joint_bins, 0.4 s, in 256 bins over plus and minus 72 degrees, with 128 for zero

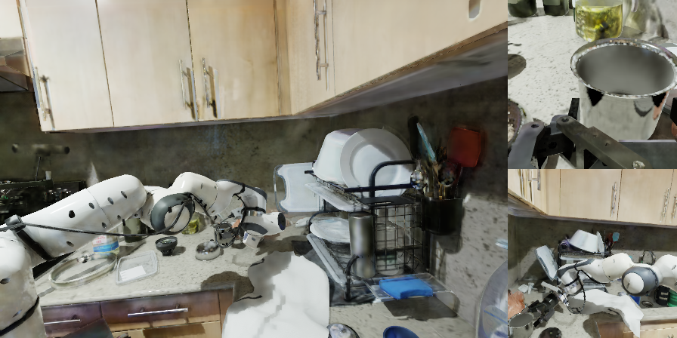R joints 0 70 5 -53 66 100 58, 739 272 48, -10 94 -33, 99 10 -2, 87. Camera 69 -657 499, 68 72 -13, 72 -69 -7

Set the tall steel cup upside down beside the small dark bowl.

128 128 128 128 127 128 128 255
